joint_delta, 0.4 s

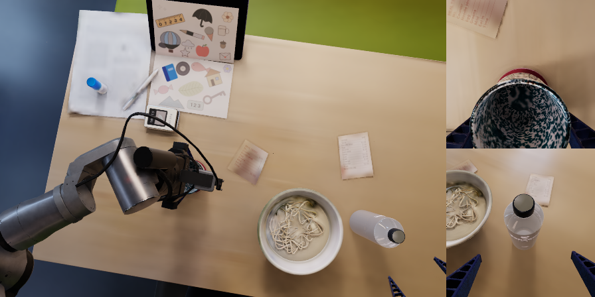R joints 26 -41 -45 -120 -89 78 -137, 268 -409 202, 60 38 -70, 53 -84 0, 103. L joints -52 47 -52 -93 70 73 129, 373 106 71, 1 -31 -95, -100 0 -1, 88. Camera 407 16 904, 6 2 -100, 18 -98 -1

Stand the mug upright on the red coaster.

R500500500500500500500499 L503492496513498495506514
